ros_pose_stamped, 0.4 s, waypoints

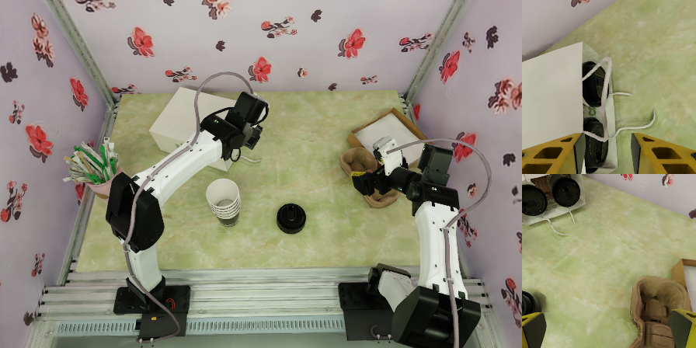R 290 -275 227, 70 50 -52, 60 -80 4, 83. L 430 44 224, 71 -9 -70, -43 -84 -32, 32. Camera -168 8 965, 51 0 -86, -2 -100 0
right_pose: {position: {x: 0.2896, y: -0.2750, z: 0.2269}, orientation: {x: -0.824, y: -0.282, z: -0.472, w: 0.140}}
right_gripper: {position: 0.0831}
left_pose: {position: {x: 0.4302, y: 0.0444, z: 0.2240}, orientation: {x: -0.881, y: 0.271, z: -0.382, w: 0.066}}
left_gripper: {position: 0.0321}

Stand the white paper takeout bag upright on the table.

right_pose: {position: {x: 0.2656, y: -0.2792, z: 0.2421}, orientation: {x: -0.829, y: -0.265, z: -0.468, w: 0.154}}
right_gripper: {position: 0.0829}
left_pose: {position: {x: 0.4305, y: 0.0439, z: 0.2207}, orientation: {x: -0.883, y: 0.270, z: -0.378, w: 0.068}}
left_gripper: {position: 0.0315}
